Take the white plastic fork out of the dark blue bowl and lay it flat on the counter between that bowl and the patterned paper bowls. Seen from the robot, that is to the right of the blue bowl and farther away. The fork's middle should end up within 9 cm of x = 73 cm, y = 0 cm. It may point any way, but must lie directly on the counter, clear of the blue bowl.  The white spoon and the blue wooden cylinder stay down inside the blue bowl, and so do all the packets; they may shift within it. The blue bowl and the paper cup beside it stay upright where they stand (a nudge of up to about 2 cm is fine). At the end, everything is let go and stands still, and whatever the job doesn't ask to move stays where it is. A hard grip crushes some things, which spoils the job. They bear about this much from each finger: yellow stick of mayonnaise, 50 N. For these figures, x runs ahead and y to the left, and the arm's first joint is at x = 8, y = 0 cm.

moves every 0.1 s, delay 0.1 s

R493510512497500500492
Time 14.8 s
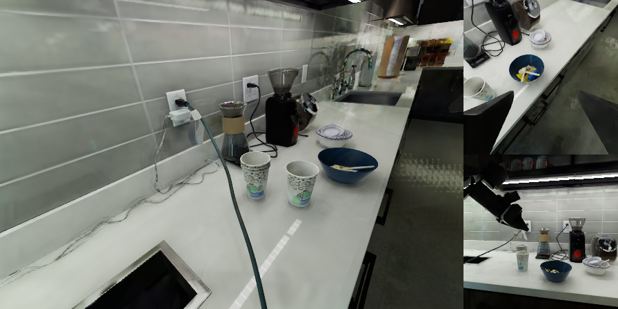C528 R609531334503565576600500497086

R486520524494499501492
R478533536490498501484
R475537541488499501492
R473541544488498500480
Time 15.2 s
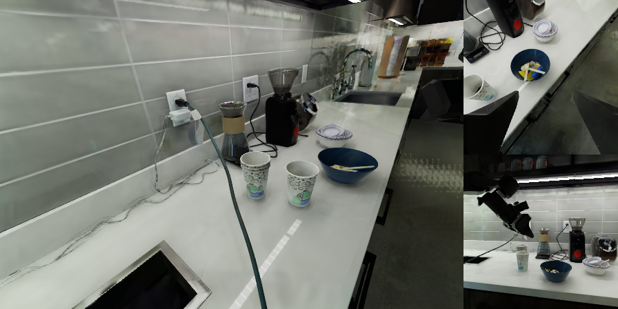C528 R602541344500572569600501499065

R474542543488498500500
R475544541488498501480
R476546540488499501500
R482546533487498501480
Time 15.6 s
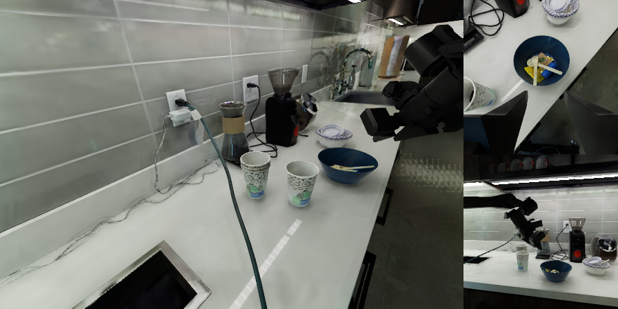C528 R592559361498583556600501502040

R487542528488498500500
R493531518490499500486
R496524512492499500500
R498513506496499501495
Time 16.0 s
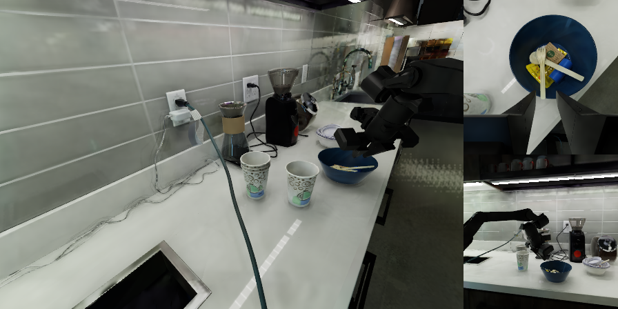C528 R588575370497591541600502503022

R500503503
hold
hold
hold
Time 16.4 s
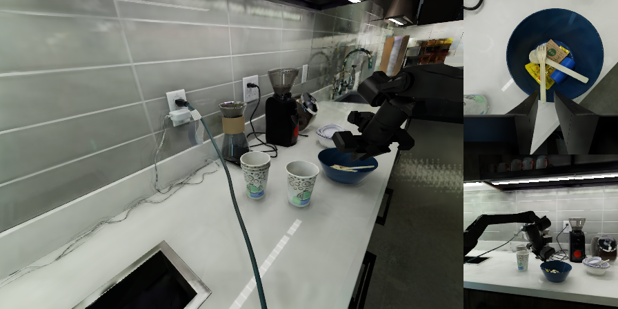C528 R588577371496592539600503504021

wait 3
R499509502499500500500
R498519505498501501500
R497525507496501502500
R498526508495501503500
R498519507496501502500
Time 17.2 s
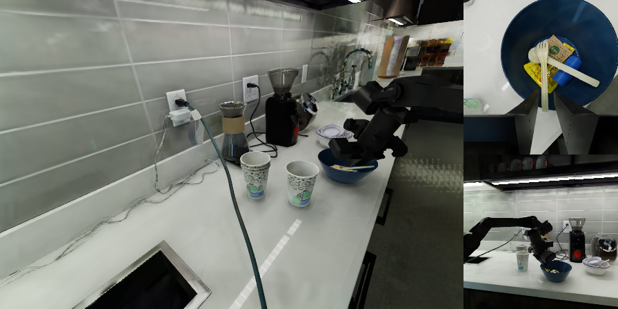C528 R587584373494593536600505503021

R498513505498501502500
R498508503
R499506502
R499503501499500500495
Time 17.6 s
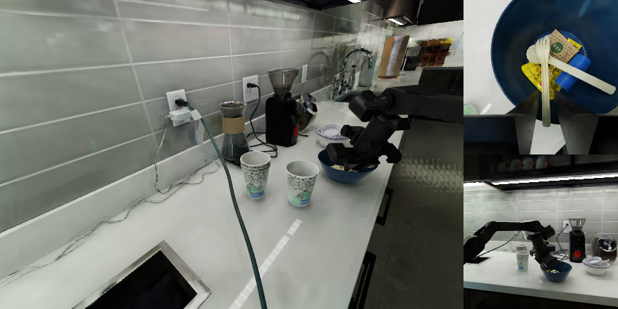C528 R586589375493594534600507502021

R500501501499500500495
R500500500500500500492
R501500500500500500495
R499500500500500500495
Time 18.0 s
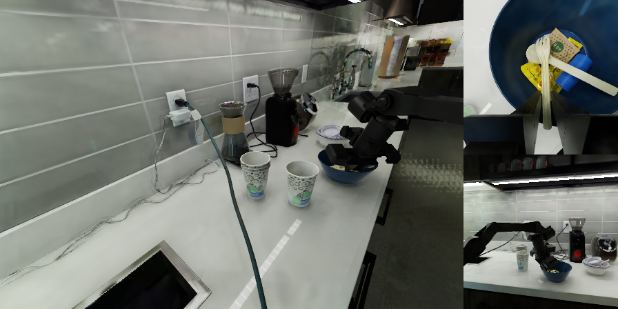C528 R586590375493594533600507502011

R500499501501500500495
R500501500500500500495
R500501500500500500495
R501491499501500500506
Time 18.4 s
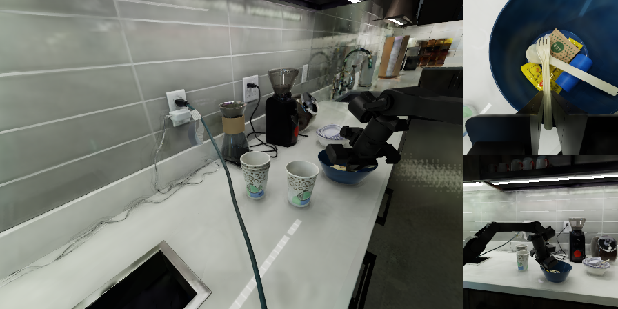C528 R586590375493594533600507502008

R501485497502500500500
R501470495506500501500
R501461493508500501500
R501462492508500501500
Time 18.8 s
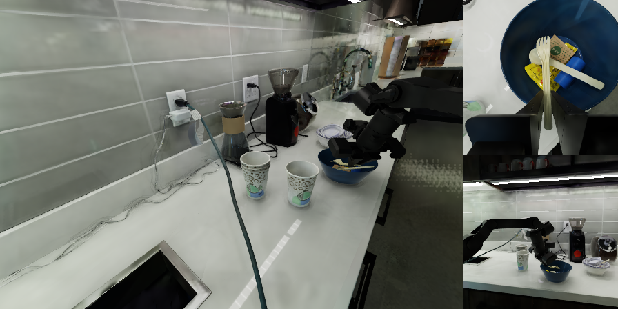C528 R586584374492593536600508502008

R501464493507500501500
R501475495505500501500
R500483497504500501500
R500494498
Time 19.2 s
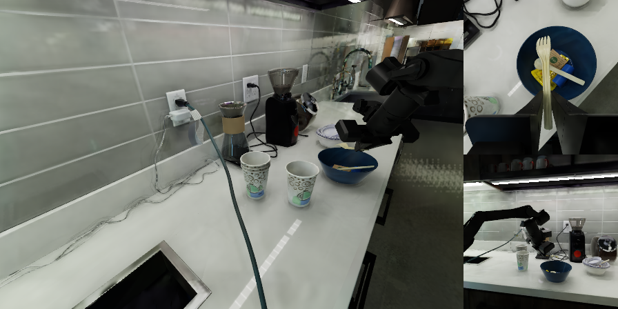C528 R587569371491588546600509503008

hold
hold
hold
hold
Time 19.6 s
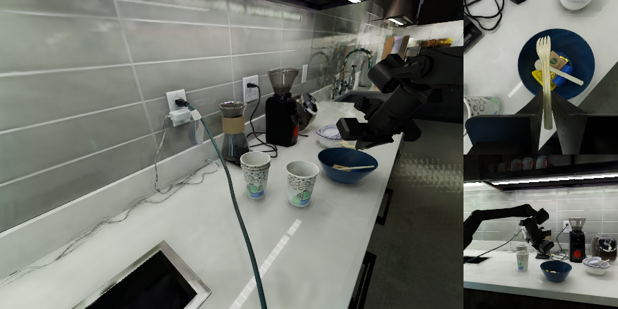C528 R587568371491588547600509503008

R515500507503493497500
R529501513507485494500
R544503521512477490500
R551507524514473488500
R552511526515472487500
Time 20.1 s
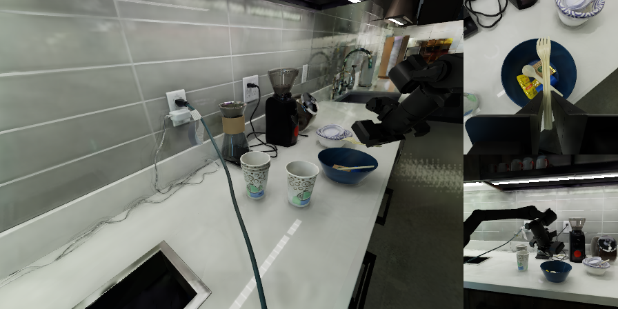C528 R600569377487583554597499525008

R552514526515472486500
R549520528516474486500
R546525529516474485500
R538532531514480486500
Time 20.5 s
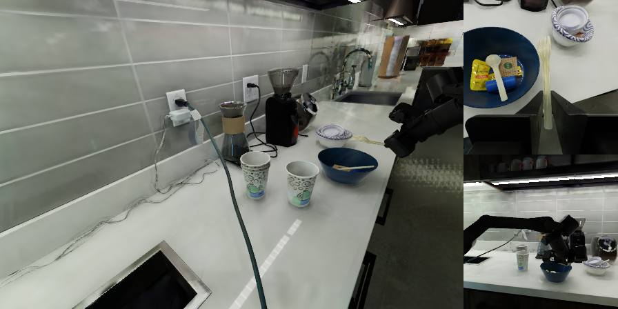C528 R621576387479574564579473556008

R532538533511485488500
R514540531506493495500
R503537526502497500500
R493529519
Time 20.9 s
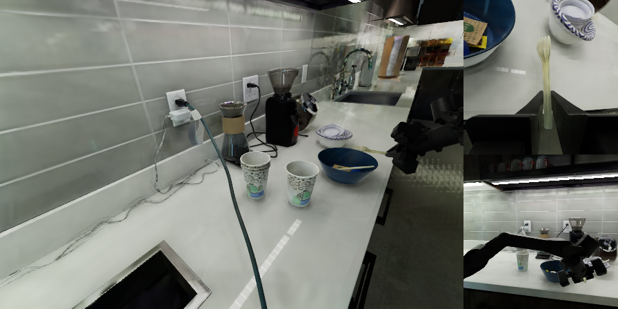C528 R632589397476568569563457565008

R490522514
R492512508
R494507505
R498503502
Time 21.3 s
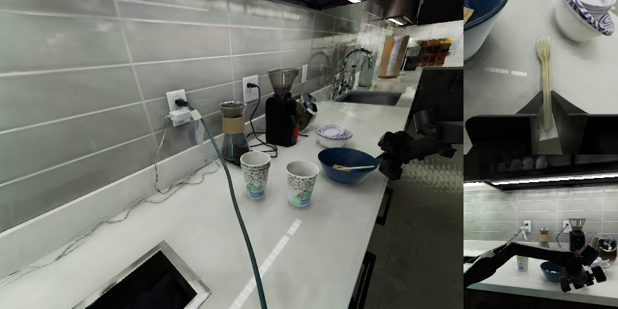C528 R628600403475568569563458565008

R500502501
hold
hold
R500500500500500500514
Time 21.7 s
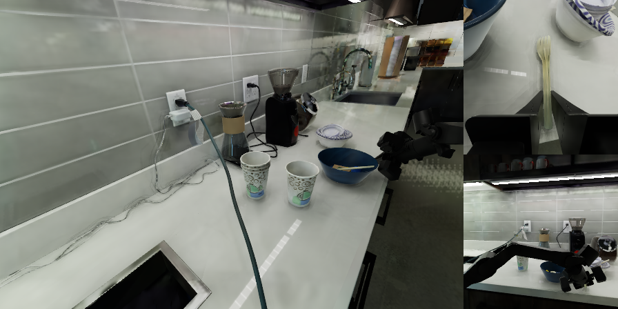C528 R628600404475568569563457565008

R501500500500500500510
R500502500500500500506
hold
hold
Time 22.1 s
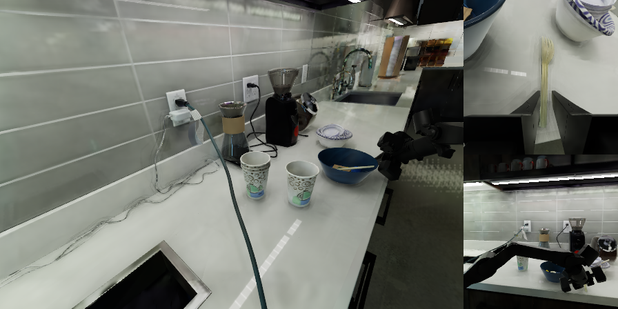C528 R628600404475568569563457565015

hold
hold
R501495498500500500505
R501491496500500500505
R507482489500500500520
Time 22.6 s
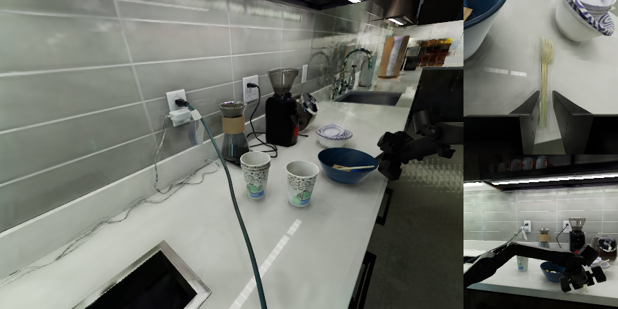C528 R628599403475568569563458565018

R512473483500501499517
R518461478500502498525
R522456476500502498514
R523454476502502497527
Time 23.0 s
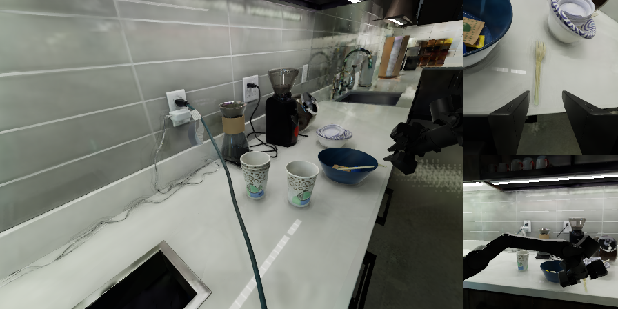C528 R633588397477569569564457564050

R522454477504502496514
R516466483504502497526
R510477488503502498513
R505489495501501499509
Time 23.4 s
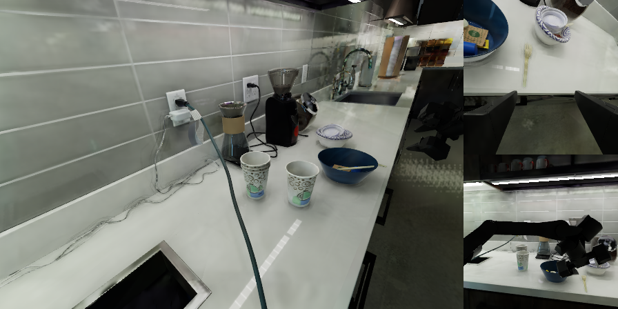C528 R640573389481567572563452561077

R501496499
hold
hold
hold
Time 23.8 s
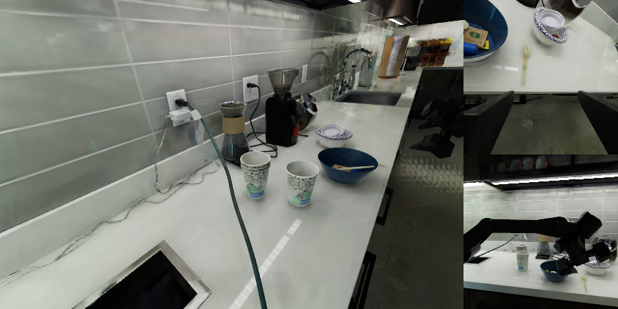C528 R641570388482567573564451560085

hold
hold
hold
hold
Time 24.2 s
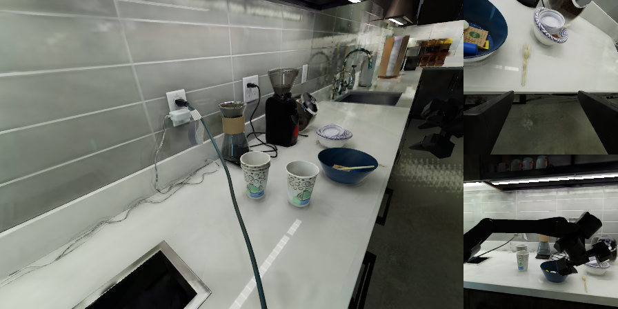C528 R641570388482567573564451560085

hold
hold
hold
hold
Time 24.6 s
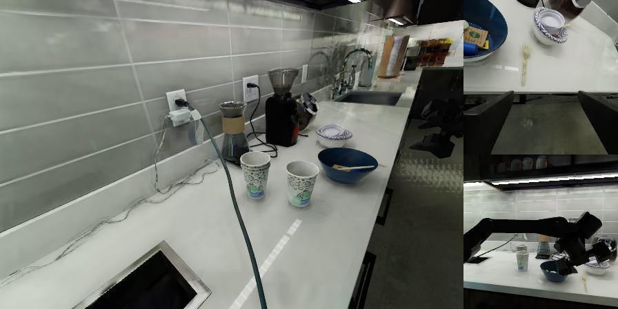C528 R641570388482567573564451560085

hold
hold
hold
hold
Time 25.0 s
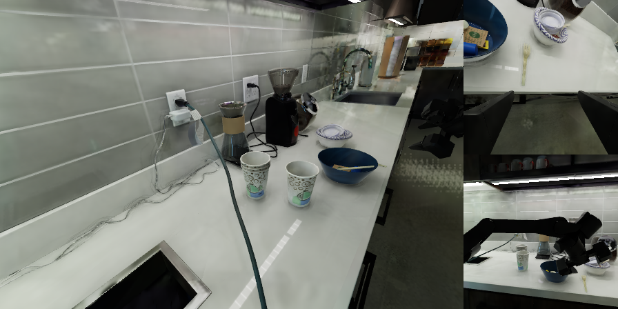C528 R641570388482567573564451560085

done
